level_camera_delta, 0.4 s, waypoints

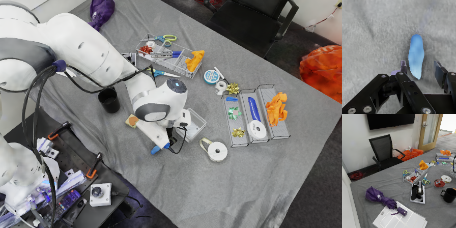R -50 946 342, -20 96 -22, -71 1 70, 44. Camera 985, 0 89 45, 100 0 0

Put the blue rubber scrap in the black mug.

R507519501503499499501
